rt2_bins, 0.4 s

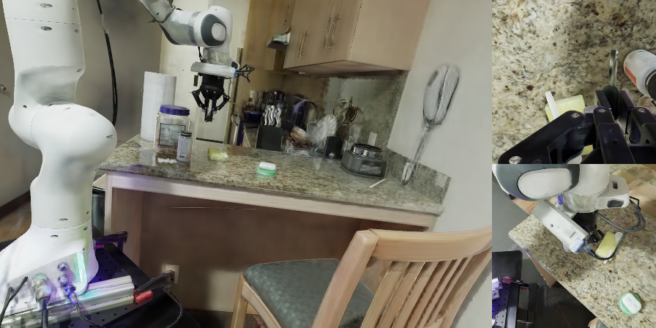R 504 122 169, 1 -1 -100, -62 78 -1, 14. Camera -219 -652 319, 75 60 -27, 65 -74 16

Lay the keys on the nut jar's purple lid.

0 121 174 157 129 127 173 255
